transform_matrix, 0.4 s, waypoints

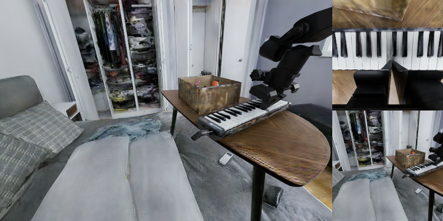R 471 -22 46, 25 7 -97, 20 -98 -2, 0. Camera 131 446 258, 87 -27 -41, -31 -95 -4
matrix: 0.948 0.198 0.249 0.471 0.188 -0.980 0.066 -0.022 0.258 -0.016 -0.966 0.046; gripper: 0.000

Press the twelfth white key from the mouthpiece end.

matrix: 0.947 0.204 0.248 0.470 0.195 -0.979 0.061 -0.022 0.255 -0.009 -0.967 0.047
